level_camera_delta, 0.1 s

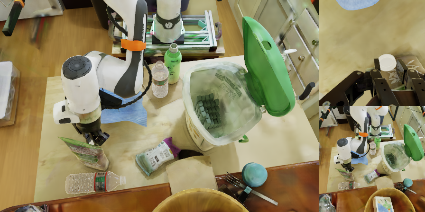R -239 761 243, -12 96 -23, 87 -1 -49, 28. Camera 822, -1 89 45, 100 1 0

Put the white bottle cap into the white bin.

R503495508501500500472
